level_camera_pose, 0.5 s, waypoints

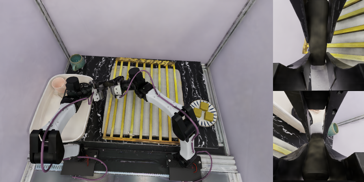R -136 745 462, -97 25 6, -16 -77 62, 33. L -169 760 473, 88 19 44, 15 76 -64, 31. Camera 985, 2 87 49, 100 -2 0
R466686365403525506484423562033 L458690368588519544515576436031

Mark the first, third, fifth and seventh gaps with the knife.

R466686366403525506484424563000 L458690368588519544515576436058
